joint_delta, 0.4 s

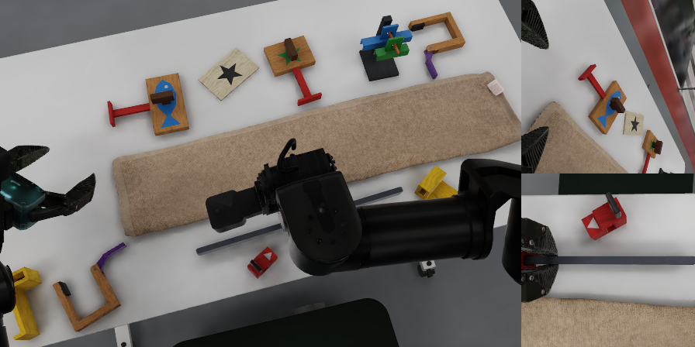R joints -50 -21 85 -105 44 79 90, 358 -49 26, -1 -2 -100, 100 7 -1, 10. L joints -9 25 6 -93 -7 30 -58, 543 296 81, 61 -52 -60, -67 -74 -5, 93. Camera 170 50 856, 33 -8 -94, -23 -97 0

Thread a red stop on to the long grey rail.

R416475535431474518543490 L512532459476482464463477
